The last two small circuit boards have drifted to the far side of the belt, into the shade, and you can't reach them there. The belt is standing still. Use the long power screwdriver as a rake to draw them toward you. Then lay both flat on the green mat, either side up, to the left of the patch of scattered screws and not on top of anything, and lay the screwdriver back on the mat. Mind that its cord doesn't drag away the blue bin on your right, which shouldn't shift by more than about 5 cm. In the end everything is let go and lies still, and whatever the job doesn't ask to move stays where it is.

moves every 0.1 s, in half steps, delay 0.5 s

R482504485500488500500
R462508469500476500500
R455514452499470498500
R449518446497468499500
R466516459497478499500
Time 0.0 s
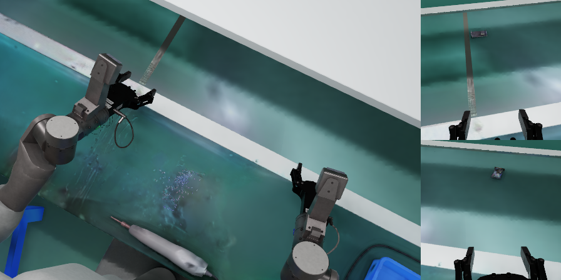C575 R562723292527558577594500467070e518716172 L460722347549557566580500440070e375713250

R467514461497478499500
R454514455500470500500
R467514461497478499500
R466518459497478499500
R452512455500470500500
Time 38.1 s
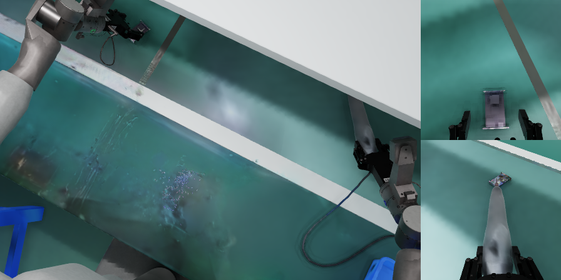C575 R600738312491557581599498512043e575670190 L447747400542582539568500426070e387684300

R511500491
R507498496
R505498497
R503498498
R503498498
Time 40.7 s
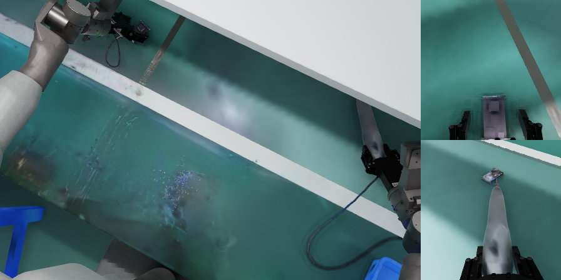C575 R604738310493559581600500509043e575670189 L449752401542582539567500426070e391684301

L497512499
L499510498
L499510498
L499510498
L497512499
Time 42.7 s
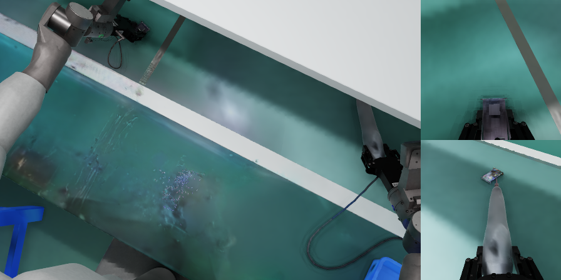C575 R604738310493559581600500509043e575670189 L450755402543581539567501426033e393685301

R502526508501502502490 L495452482
R497532511 L493450463
R493532508 L490462441
R495526507 L488480441
R485520502 L488486441
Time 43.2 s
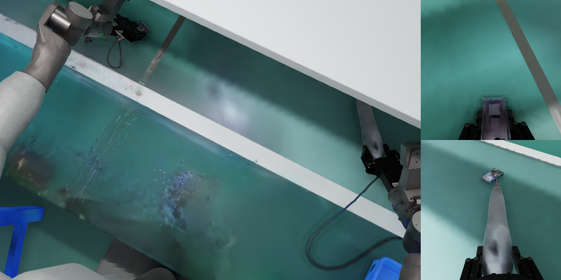C575 R605738310493559581600500509043e575670189 L450755401542582539567500426033e392685300

R472512499 L485490433
R467508498 L484494426
R479508496 L492496452
R477508496 L492496452
R472508499 L488492441
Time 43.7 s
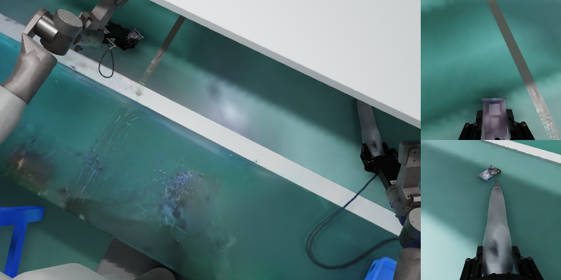C575 R606743312494558581600500508043e573673193 L447747391542582539567500426033e380687295

R462506501 L483494427e445496455
R474506498 L489496451e459488475
R474506498 L488496454
R470506500 L488492441
R460506502 L484494426
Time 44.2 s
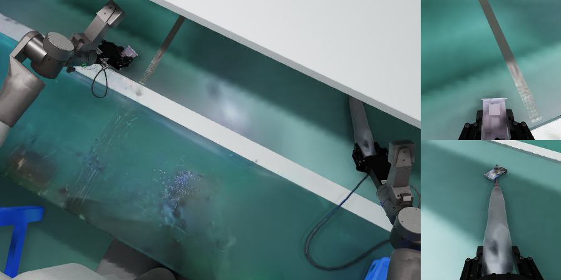C575 R600744312494558581600500508043e574673191 L443746375542582539567500426033e368691285

R470506500 L489496451
R477506499 L489496451e464476476
R477506499 L486494442e455468472
R470506500 L483494427
R478506501 L492496452
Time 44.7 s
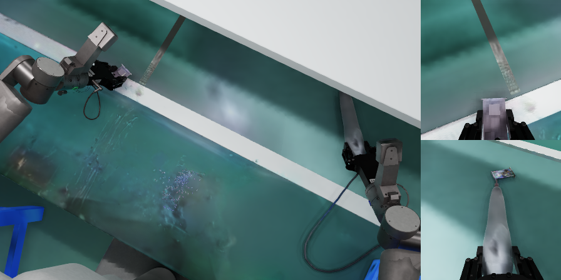C575 R594744313494558581600500508043e574673189 L440745361542582539567500426033e358691275

R490504483 L493508454
R498502467 L489516447e468468475
R500480470 L490532446e470468480
R497458483 L489542460
R517464509502494492490e500498496 L496538477
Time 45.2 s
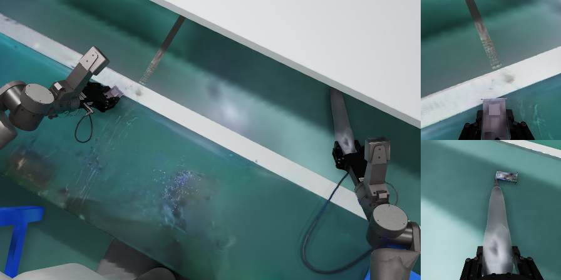C575 R588744314493558581600500508043e574673188 L436745346542582538567500426033e349686267

R538482527505492484490e496512523 L500530488
R553502537503492480490 L503512498
R553506542501488477490 L504502500
R545500539503490480490
R546500538504490482490 L504500500499498498527
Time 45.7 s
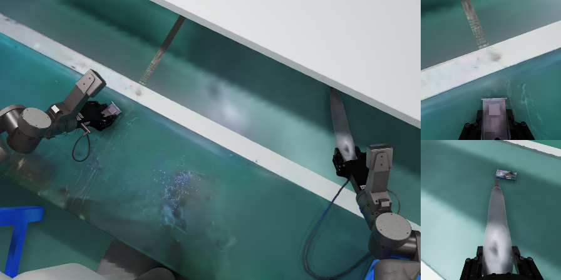C575 R588739309493559581600499509043e575670184 L434752336542582539567501426033e344682261

R551504543502488478490 L504500500499498498527
R545502537501492481490 L503500498499500498524
R536500532501494486490 L503500496497500499507
R533504530501492486490
R520504519500496491490 L502482499
